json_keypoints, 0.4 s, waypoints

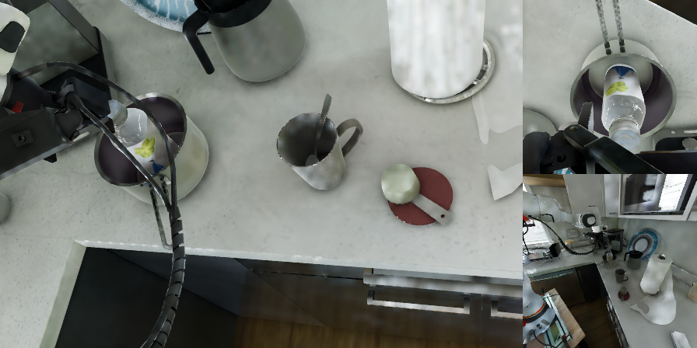R 622 -19 240, 17 -3 -98, 5 100 -3, 87. Camera 168 -322 701, 53 17 -83, -28 -89 -35
{"arm": {"points": [601.2, -15.4, 358.1, 619.6, -72.8, 241.4, 624.6, 34.0, 238.7]}}

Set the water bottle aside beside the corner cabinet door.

{"arm": {"points": [671.5, -19.4, 373.9, 700.8, -73.3, 257.7, 703.9, 33.7, 258.1]}}
